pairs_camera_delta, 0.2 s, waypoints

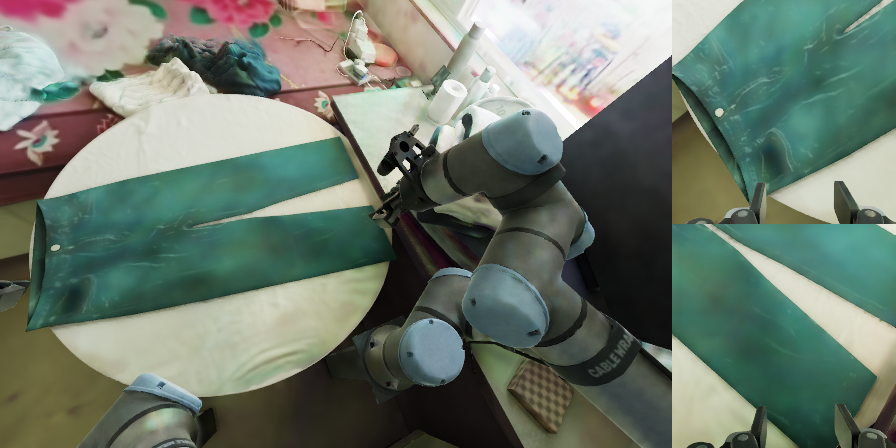R 94 -35 586, -41 19 89, 55 -73 41, 50. L -486 84 396, -23 15 96, 92 37 16, 50. Camera 749, 20 -46 -86

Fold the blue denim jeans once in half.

R: position x=-30 y=+80 z=+66 rotation rx=+1.2 ry=-3.6 rz=-23.0 grip=+1 | L: position x=+11 y=+44 z=+83 rotation rx=-11.8 ry=+6.9 rz=+19.0 grip=+1
